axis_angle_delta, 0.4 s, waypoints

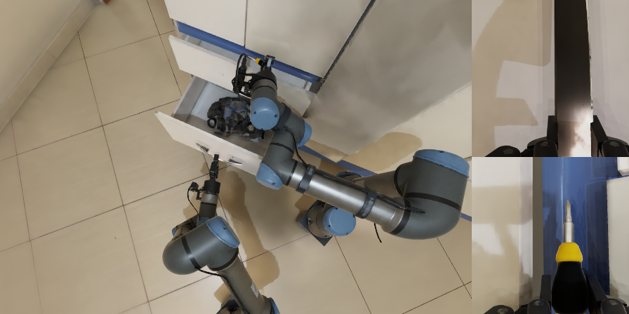R 590 -460 538, 54 -67 -51, 18 -50 85, 27. L 560 -159 178, 60 -80 0, 0 0 100, 23. Camera 293 -14 1269, 18 -19 -97, -71 -70 0

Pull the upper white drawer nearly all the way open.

right position: -0.3 1.1 -0.2; rotation: 0.15 0.98 0.13 0.4; gripper: 0.0
left position: 0.0 0.0 0.0; rotation: 0.96 -0.28 0.06 0.1; gripper: 0.0
